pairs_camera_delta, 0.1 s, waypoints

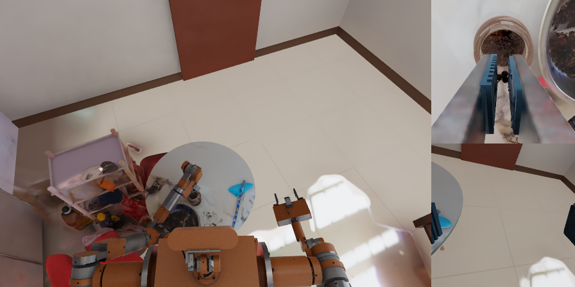R 357 261 1270, -4 -59 81, 94 -30 -17, 88. L -129 260 1381, 3 55 84, -55 71 -44, 8. Camera 1470, -2 -55 -83

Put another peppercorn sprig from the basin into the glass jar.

L: position x=+2 y=+20 z=+34 rotation rx=-0.8 ry=-0.6 rz=-0.3 grip=-6
